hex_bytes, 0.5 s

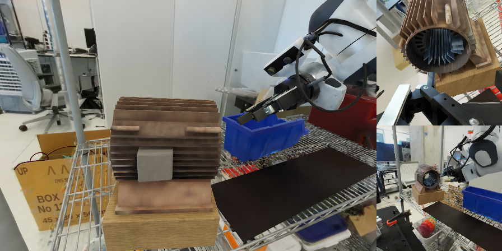R 150 158 400, -83 43 -35, -10 50 86, 80. Camera 365, 3 42 91, 100 -7 0

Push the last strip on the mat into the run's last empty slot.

done
